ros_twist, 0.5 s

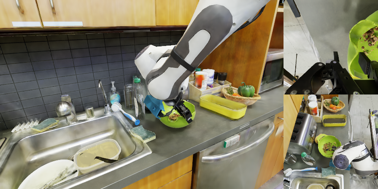R 410 167 83, -7 -54 -84, 98 -19 3, 40. Camera -4 573 403, 85 -41 -34, -45 -89 -6

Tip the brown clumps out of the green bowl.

twist: {linear: {x: 0.000, y: 0.000, z: -0.001}, angular: {x: 0.00, y: 0.00, z: -0.01}}
gripper: {position: 0.000}
